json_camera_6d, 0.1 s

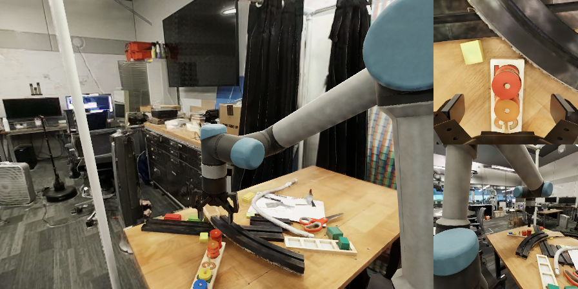R -4 239 715, 2 97 25, 97 4 -23, 85. Camera 524, -2 -97 -25
{"arm": {"position": [-0.004, 0.239, 0.715], "rotation": [0.230, -0.247, 0.941, 0.973, 0.038, -0.228], "gripper": 0.085}}

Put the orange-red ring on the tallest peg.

{"arm": {"position": [-0.005, 0.235, 0.714], "rotation": [0.230, -0.248, 0.941, 0.973, 0.042, -0.227], "gripper": 0.085}}
